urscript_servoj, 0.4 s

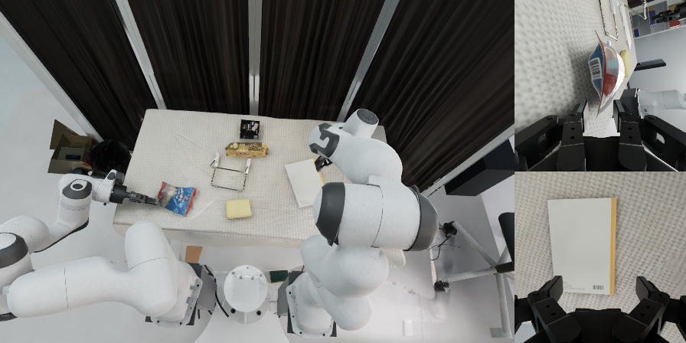R joints -61 -3 53 -144 15 139 -83, 449 -298 149, -2 13 -99, 32 -94 -13, 85. L joints 114 64 -56 -127 11 105 7, 294 398 43, -2 -94 -34, -23 -33 92, 30. Camera -122 -34 1190, 45 1 -89, 7 -100 2
servoj([-1.0666, -0.0549, 0.9242, -2.5103, 0.2536, 2.4281, -1.4543]) # right
rq_move(1) # right
servoj([1.9937, 1.1246, -0.9748, -2.2203, 0.1894, 1.8311, 0.1238]) # left
rq_move(164) # left

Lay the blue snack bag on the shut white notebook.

servoj([-1.0952, -0.1114, 0.8410, -2.3997, 0.2885, 2.2192, -1.5666]) # right
rq_move(0) # right
servoj([1.9931, 1.1232, -0.9744, -2.2197, 0.1879, 1.8311, 0.1266]) # left
rq_move(165) # left
